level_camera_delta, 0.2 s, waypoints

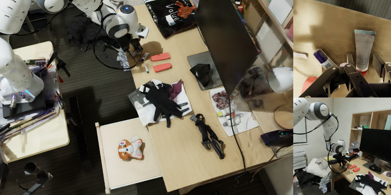R -69 1184 922, 9 100 2, -51 3 86, 39. Camera 1202, -1 89 45, 100 1 0

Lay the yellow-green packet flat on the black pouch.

R492464517500502500535
